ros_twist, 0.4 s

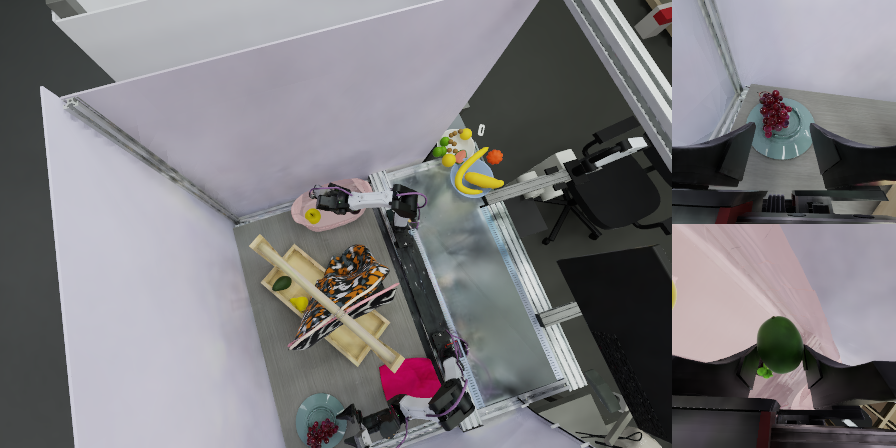R 237 -524 108, -5 -64 -77, -58 -61 54, 65. L 521 401 145, 100 5 -6, 6 -99 11, 85. Camera 389 -95 1432, -7 -22 -97, -95 30 0

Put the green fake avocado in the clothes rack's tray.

right_twist: {linear: {x: 0.062, y: 0.043, z: 0.193}, angular: {x: 0.00, y: -0.07, z: 0.22}}
right_gripper: {position: 0.036}
left_twist: {linear: {x: 0.000, y: 0.000, z: 0.000}, angular: {x: 0.00, y: 0.00, z: 0.00}}
left_gripper: {position: 0.086}
